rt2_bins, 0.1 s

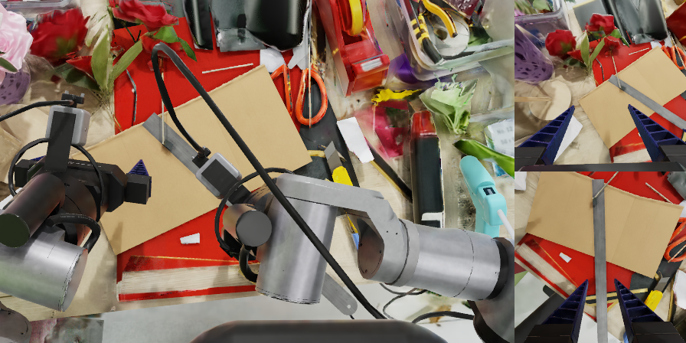R 268 9 63, 22 23 -95, 72 -69 0, 50. L 339 213 104, 56 -11 -82, -15 -99 3, 103. Camera 170 4 1009, 16 0 -99, -1 -100 0

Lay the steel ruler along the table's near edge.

0 130 130 118 128 128 128 132 128 128 128 128 128 128 0
